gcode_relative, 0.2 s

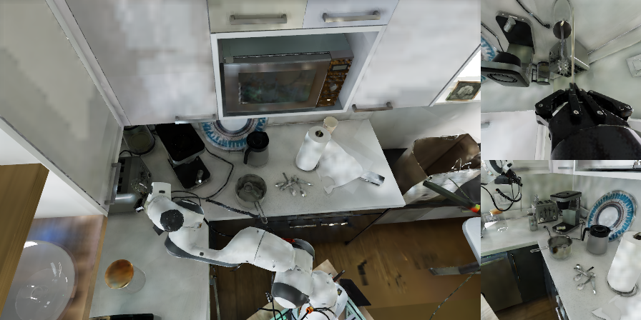R 720 395 424, 75 18 -64, -23 97 1, 5. Camera 115 309 1439, 45 -28 -85, -53 -85 0

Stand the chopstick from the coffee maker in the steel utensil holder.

G91 G1 X23.6 Y3.0 Z-10.8 A1.5 B-7.3 C-0.2 S0.0
